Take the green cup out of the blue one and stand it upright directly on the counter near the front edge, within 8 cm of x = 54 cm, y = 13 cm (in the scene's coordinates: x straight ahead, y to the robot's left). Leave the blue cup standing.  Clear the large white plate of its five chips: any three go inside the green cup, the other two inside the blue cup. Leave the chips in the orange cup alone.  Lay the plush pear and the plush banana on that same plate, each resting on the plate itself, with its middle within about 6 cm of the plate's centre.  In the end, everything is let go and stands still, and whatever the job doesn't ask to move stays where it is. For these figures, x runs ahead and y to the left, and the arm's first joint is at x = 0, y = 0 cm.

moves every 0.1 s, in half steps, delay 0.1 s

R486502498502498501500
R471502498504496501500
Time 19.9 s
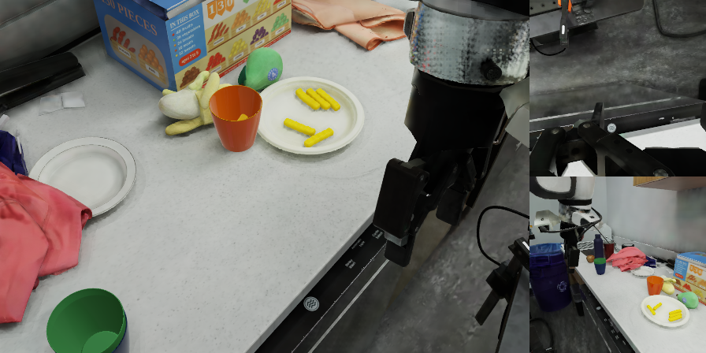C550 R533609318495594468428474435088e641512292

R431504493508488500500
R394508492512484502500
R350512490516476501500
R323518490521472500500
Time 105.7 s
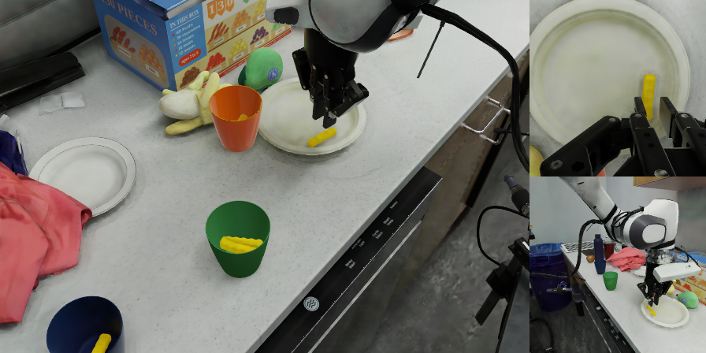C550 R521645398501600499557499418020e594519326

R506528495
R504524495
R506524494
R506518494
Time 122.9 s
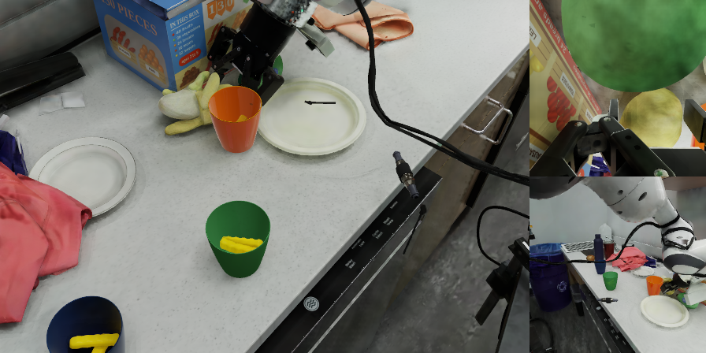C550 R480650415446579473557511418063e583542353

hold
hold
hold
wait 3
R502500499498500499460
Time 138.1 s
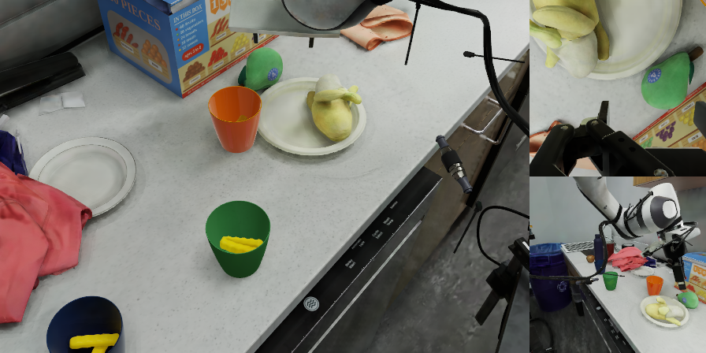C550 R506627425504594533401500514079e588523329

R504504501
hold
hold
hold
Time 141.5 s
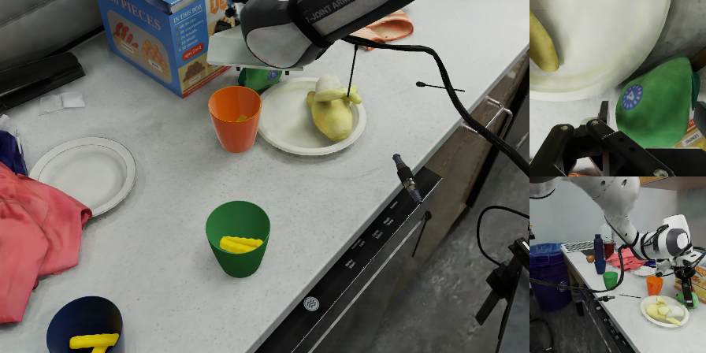C550 R498650436505595532401500516079e574539341

hold
hold
hold
hold
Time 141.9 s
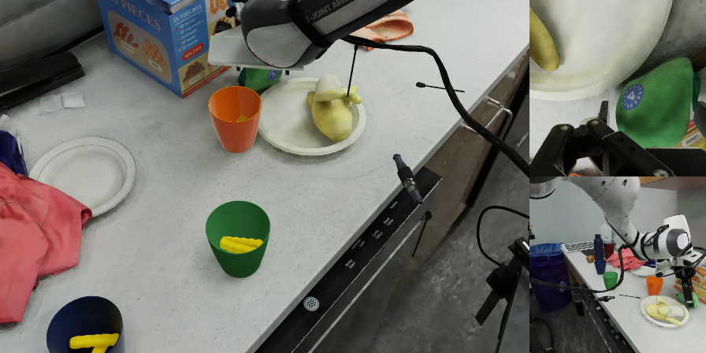C550 R498650436505595532401500515079e575539342

R502500499500500500460
R502500499500500500460
R502500499500500500460
R502500499500500500460
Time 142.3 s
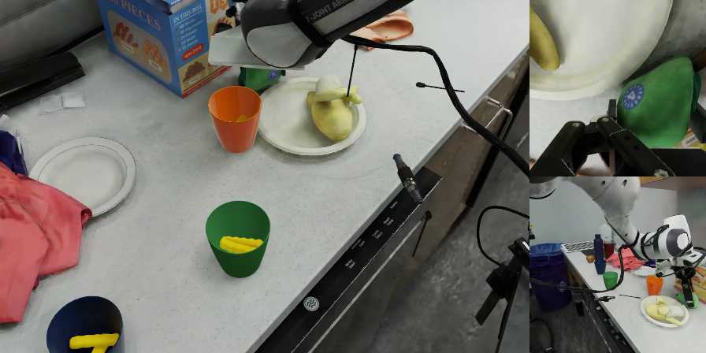C550 R498650436505595532401500515057e575539342

R502500499500500500460
R502500499500500500460
R502488494500500500460
R501478490500500500460
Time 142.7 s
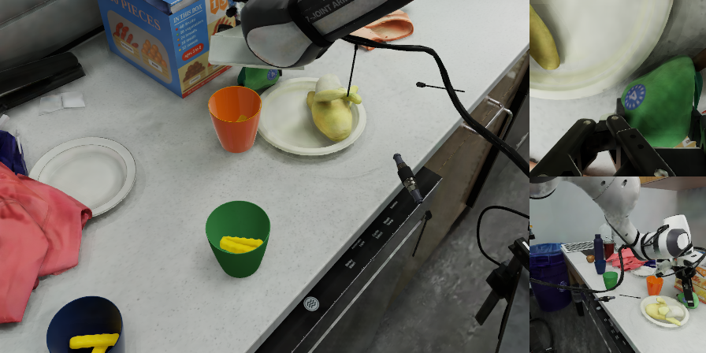C550 R498650436505595532401500515053e575538341

R501448477
R502420465
R512418455501482498490
R525428445499464496490
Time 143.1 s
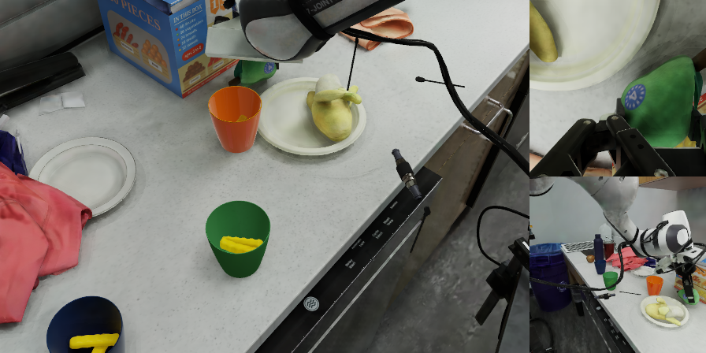C550 R496643436502594533401498512053e577536340

R538452445497450495490
R539470447497442497490
R537484455498448499490
R533490460498456499490
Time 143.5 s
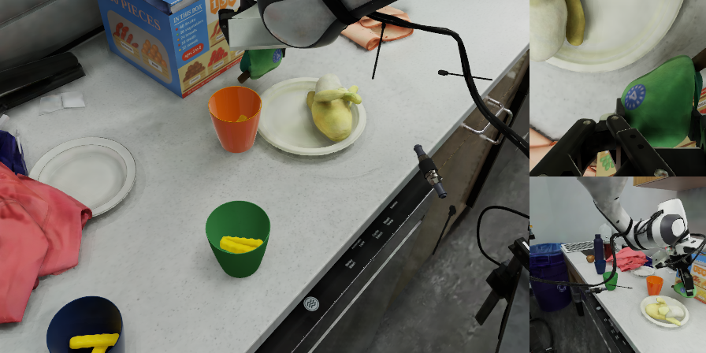C550 R500637431496594533401501486053e583529336

R530490457498452499490
R525490453498444501490
R525488447498428501490
R528488442500416500490
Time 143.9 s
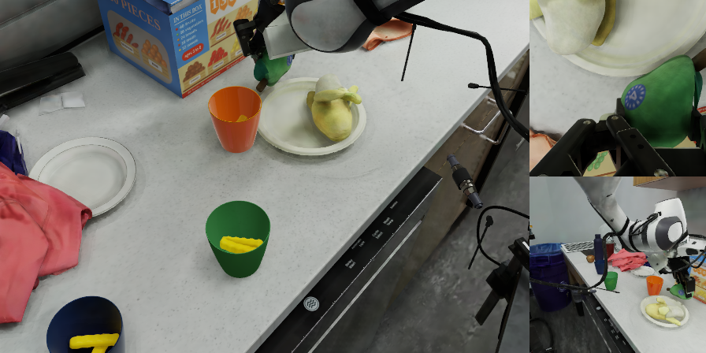C550 R502637427487595529409500459053e589525336

R528488437500408500490
R526488435502406501490
R519488437502414501490
R513490443502422501490
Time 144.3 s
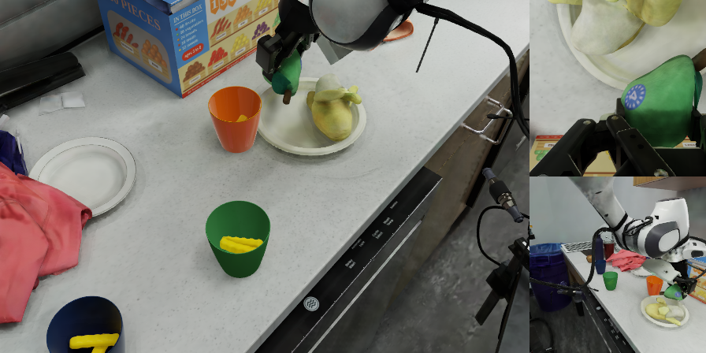C550 R505637420475595519437499423053e595522336

R508490454502440501490
R505490464502456501490
R506490475502474499490
R505490478501486498490
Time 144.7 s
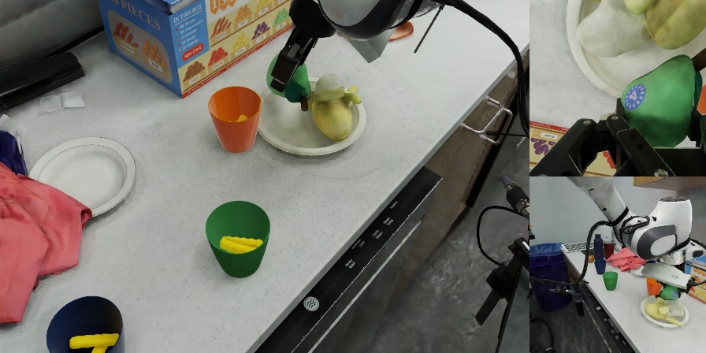C550 R506637416470594513458500409053e599521335

R503490482501492498490
R503488484
R505488485
R504488487
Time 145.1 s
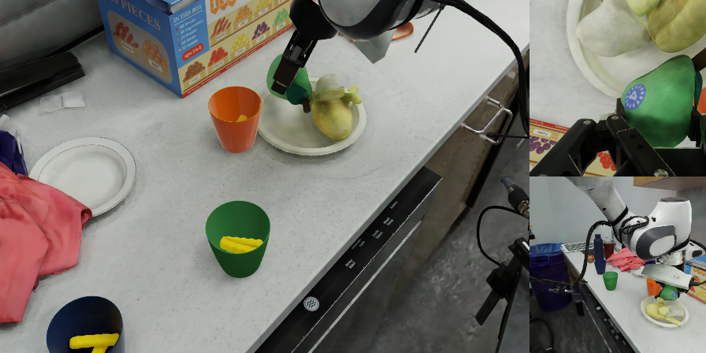C550 R506637415470594513461500408053e599521335

R506490487
R505492491
R506496494
R503498497
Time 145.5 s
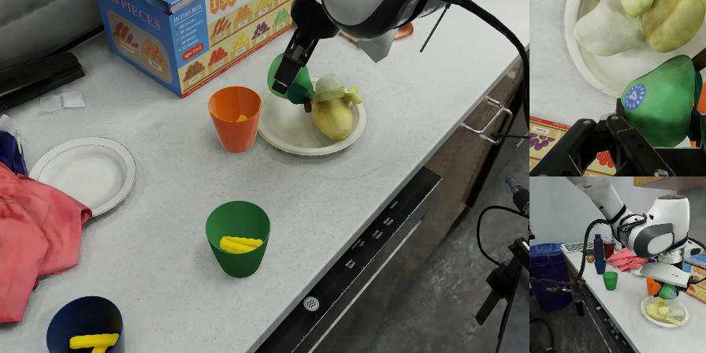C550 R506636413470594513462500408053e600520334

hold
hold
hold
hold
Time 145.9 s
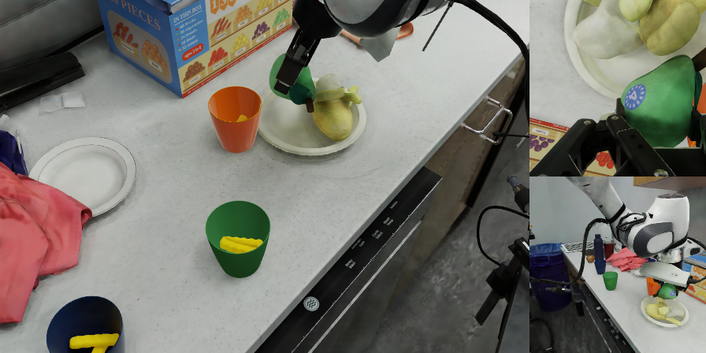C550 R507636413470595512462500408053e600520334

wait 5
R496508501
R492516498
R489532495
R488544492
R485550493
R484540497
R487536502
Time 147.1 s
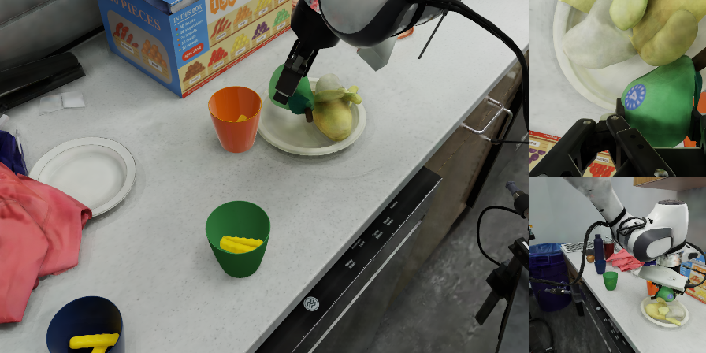C550 R506641411471595510462498407053e599521336

R490530505506502502490
R491528508506502502490
R493528508506502502490
R493528508506502502490
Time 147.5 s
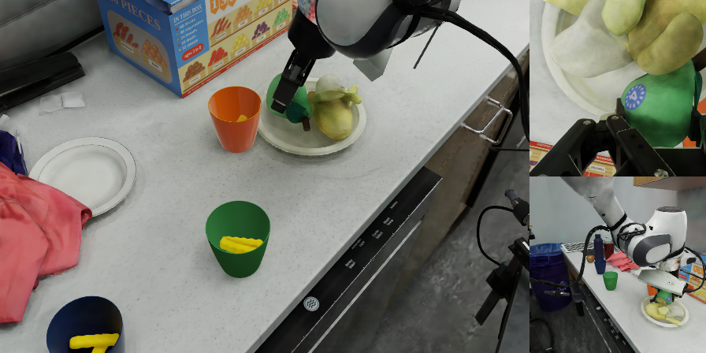C550 R505644411471595509462497407053e598522338

R493530508506502502490
R493526508506502502490
R495520509508502500490
R495514509508502500490
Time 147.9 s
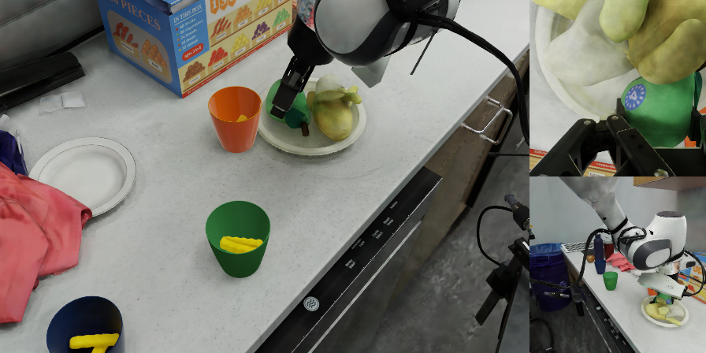C550 R505647411470595509462497408053e597523339

R495510509508502500524
R498510508506502500524
R498510508506502500524
R498508506506502500516
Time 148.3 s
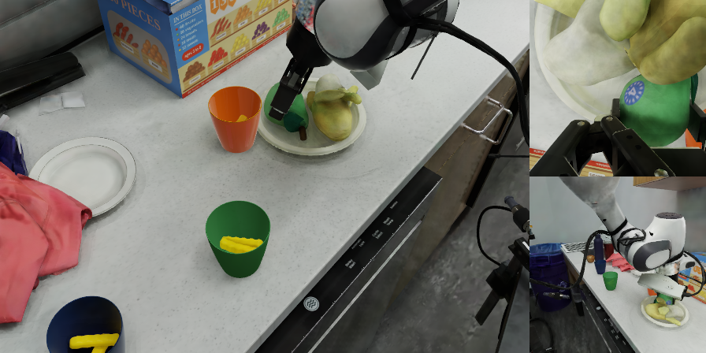C550 R505647411470595511462499407068e597524339

R499508504504502501508
R499504502
hold
hold
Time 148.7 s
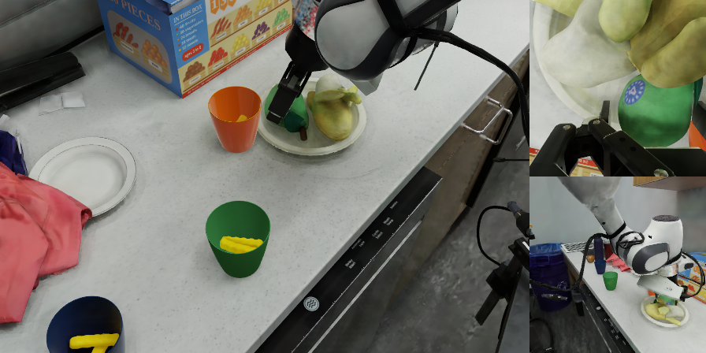C550 R504648412470595513461500408076e596524339

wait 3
R502486499
R507474498
R514444494
R522414488
R531386482
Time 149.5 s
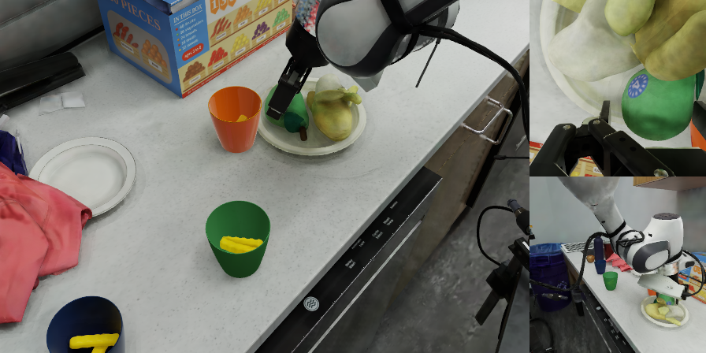C550 R505644413469594515461501408076e598522337

R536366471
R535362467494498498510
R534366464495496496510
R530398465494494498509
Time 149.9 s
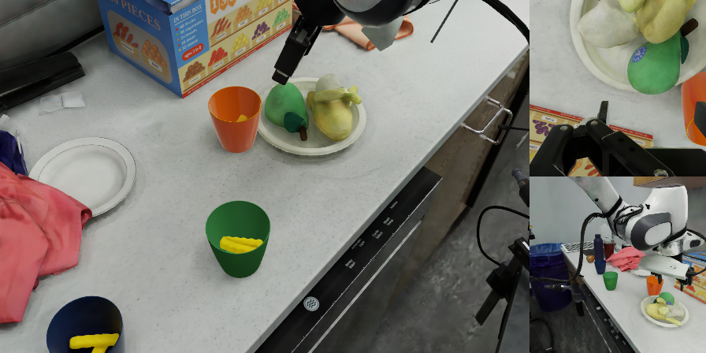C550 R508625413470594516459502409087e603517328

R522426469494494498500
R515462473494494498500
R509486478494494498500
R506498481494494500500
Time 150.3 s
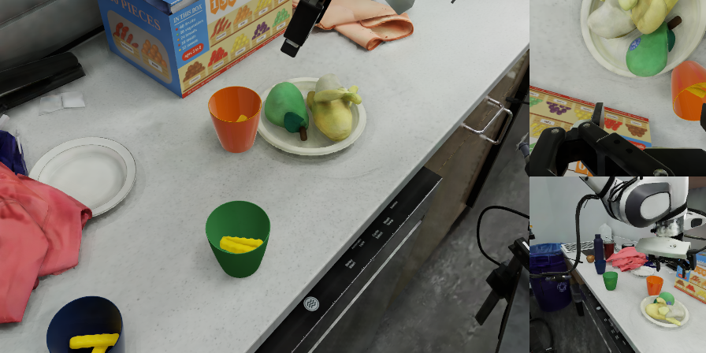C550 R510616411470594516459503409088e606514321

R506502481492494500500
R505500483494494500500
R503498482494494500500
R502496486496496501500
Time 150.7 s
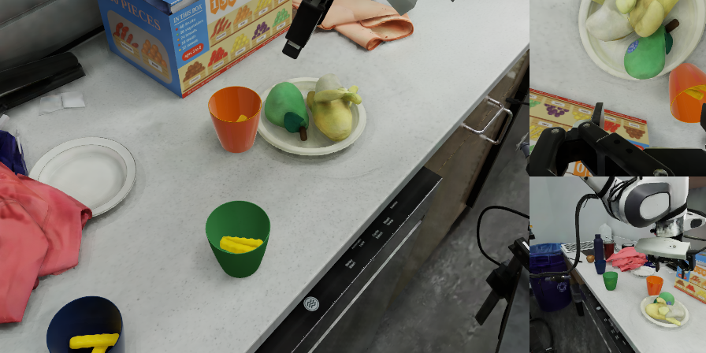C550 R510616410470594514460501408088e606514321

R503494490
R502494494
R503496497
hold
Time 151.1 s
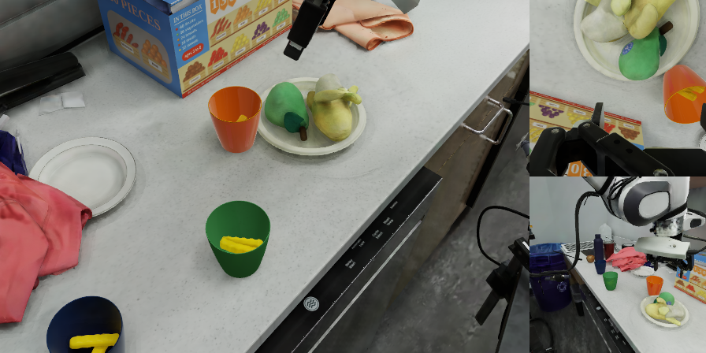C550 R510616409470594512462500408088e607513321

hold
hold
hold
hold
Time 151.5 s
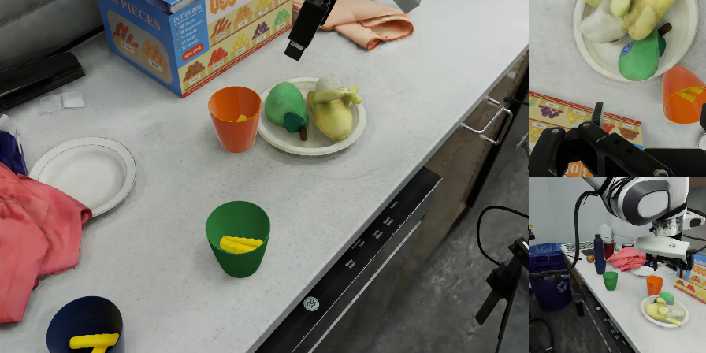C550 R510616409470595512462500408088e607513320

hold
hold
hold
hold
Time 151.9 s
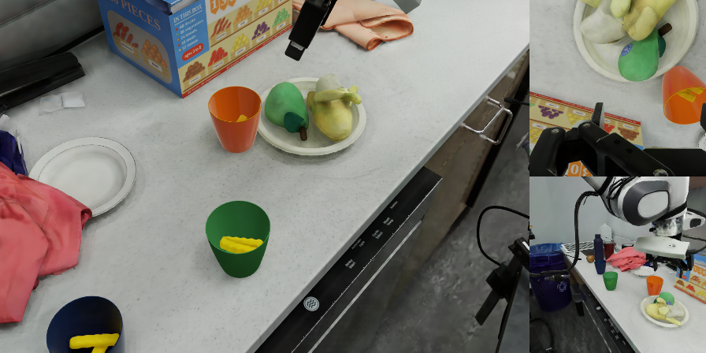C550 R511616409470595512462500408088e607513320

hold
hold
hold
hold
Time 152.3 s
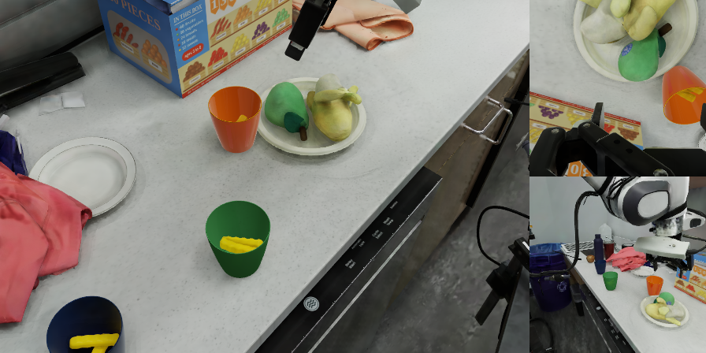C550 R511616409470595512462500408088e607513320

hold
hold
hold
hold
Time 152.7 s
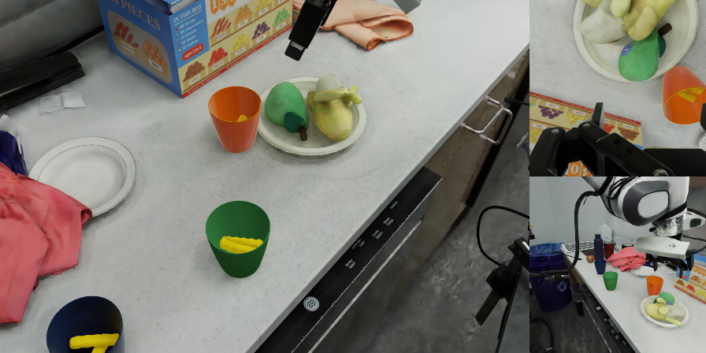C550 R511616409470595512462500408088e607513320

done
